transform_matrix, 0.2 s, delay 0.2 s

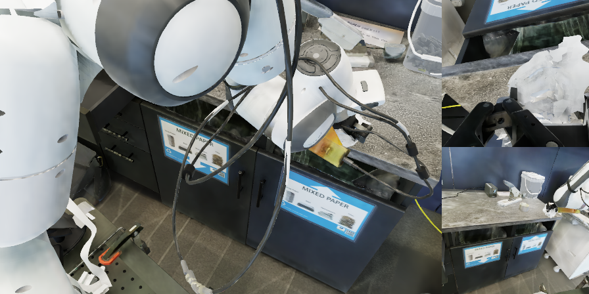R 665 -88 102, 53 -6 -85, 4 100 -5, 59. Camera 50 -275 726, 47 44 -76, 68 -73 0
matrix: -0.849 0.037 0.526 0.665 0.006 0.998 -0.060 -0.088 -0.528 -0.048 -0.848 0.102; gripper: 0.059

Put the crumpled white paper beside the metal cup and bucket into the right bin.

matrix: -0.814 0.058 0.578 0.614 0.030 0.998 -0.058 -0.066 -0.580 -0.030 -0.814 0.069; gripper: 0.021
